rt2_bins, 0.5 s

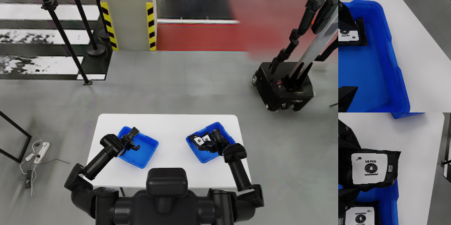R 502 -248 109, 44 55 -71, 56 -79 -26, 66. L 511 239 131, 50 -13 -85, -60 -77 -24, 93. Camera -120 -17 1431, 57 0 -82, 1 -100 0

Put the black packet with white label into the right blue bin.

0 126 117 96 133 132 111 190 132 164 112 134 125 165 47
